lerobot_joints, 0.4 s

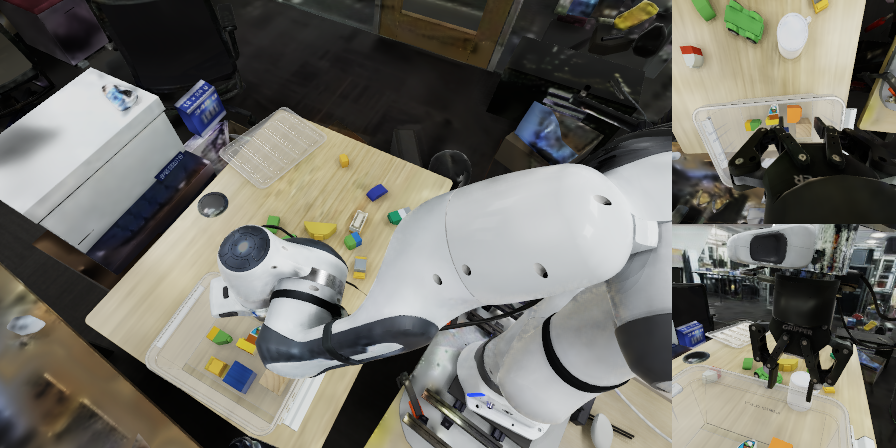R joints -6 -3 33 -140 3 140 -69, 430 218 181, 2 0 -100, -100 -8 -2, 57. Camera 203 311 939, 31 -40 -86, -79 -61 0
{"j1.pos": -6.0, "j2.pos": -3.0, "j3.pos": 33.0, "j4.pos": -140.0, "j5.pos": 3.1, "j6.pos": 139.6, "j7.pos": -68.7, "grip.pos": 65}

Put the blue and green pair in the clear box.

{"j1.pos": -12.2, "j2.pos": -9.3, "j3.pos": 23.1, "j4.pos": -144.9, "j5.pos": 7.3, "j6.pos": 136.8, "j7.pos": -77.0, "grip.pos": 73}
